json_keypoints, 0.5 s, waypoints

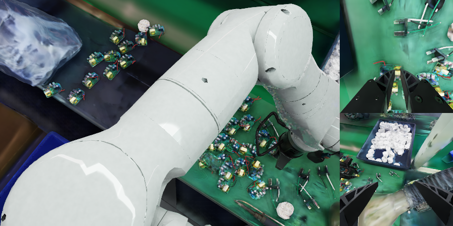R 357 -316 229, 53 14 -83, 25 -97 -1, 89. L 373 -31 21, -1 0 -100, -100 0 1, 19. Camera 39 141 805, 31 20 -93, 55 -83 0
{"right": {"points": [292.7, -332.8, 328.6, 343.3, -262.9, 228.9, 370.3, -368.7, 228.3]}, "left": {"points": [374.0, -30.4, 140.7, 354.0, -30.9, 20.8, 392.5, -30.9, 20.6]}}

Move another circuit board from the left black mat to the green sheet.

{"left": {"points": [374.6, -27.7, 152.6, 350.0, -28.1, 32.5, 400.4, -28.1, 32.7]}}
